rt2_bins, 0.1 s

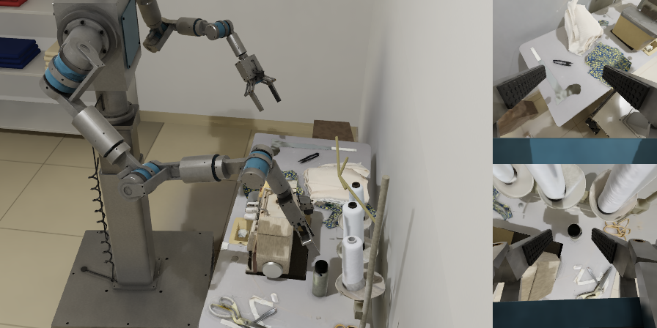R 641 -492 192, 42 6 -90, 14 -99 -1, 70. L 537 280 208, 50 -45 -74, -68 -74 -1, 93. Base. Camera 473 -1745 1335, -1 82 -57, 100 2 0

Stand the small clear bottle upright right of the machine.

0 128 128 122 128 128 128 67 128 128 122 128 128 128 1 128 128 128
